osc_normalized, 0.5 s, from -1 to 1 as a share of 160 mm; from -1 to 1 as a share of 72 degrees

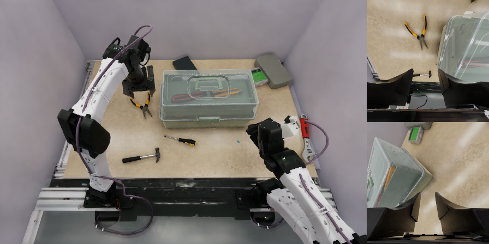R 245 -285 142, 80 -25 -55, -57 -61 -55, 40. L 378 180 207, 31 2 -95, 12 -99 2, 71. Camera -109 12 864, 48 0 -88, 0 -100 0

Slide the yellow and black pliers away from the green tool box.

[-0.047, -0.624, -0.105, -0.221, 0.155, 0.150, 0.17, 0.187, 0.143, -0.594, 0.002, 0.105, 0.144, -0.55]
